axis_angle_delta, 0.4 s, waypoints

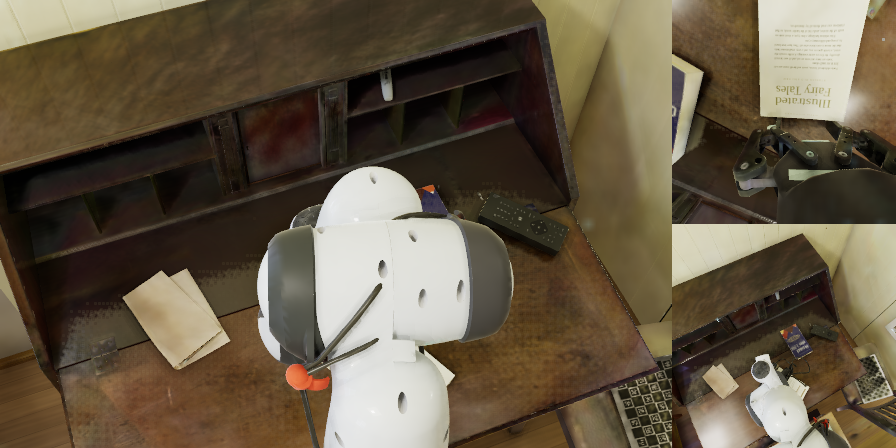R 412 -87 -3, 3 -5 -100, -52 85 -6, 80. Camera -158 84 1198, 53 -17 -83, -32 -95 -1

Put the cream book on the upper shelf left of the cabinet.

position: -5.6 -0.7 -0.2; rotation: -0.40 0.34 0.85 11.8; gripper: 8.0
